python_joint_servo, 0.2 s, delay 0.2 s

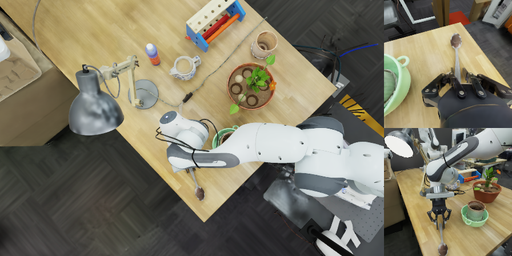R joints 20 69 11 -62 23 105 43, 522 412 14, -56 32 -76, 49 87 0, 33. Camera 578 331 1051, 6 -7 -100, -77 -64 0
arm.servo_j([0.353, 1.203, 0.186, -1.079, 0.409, 1.835, 0.750])
arm.gripper.move(0.033)

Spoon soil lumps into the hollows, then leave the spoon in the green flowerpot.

arm.servo_j([0.354, 1.204, 0.186, -1.077, 0.409, 1.835, 0.749])
arm.gripper.move(0.000)
